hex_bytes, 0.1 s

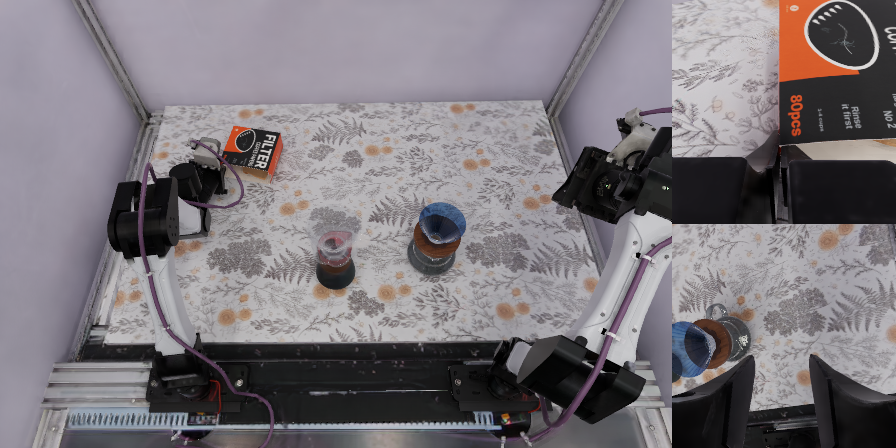R 404 665 440, 0 71 70, 94 24 -24, 47. L -314 927 719, 18 23 96, 98 6 -20, 2. Camera 953, -1 86 51, 100 2 0

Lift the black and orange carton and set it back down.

7FC7C880D81780582B79F82C8007F8800800800FFD
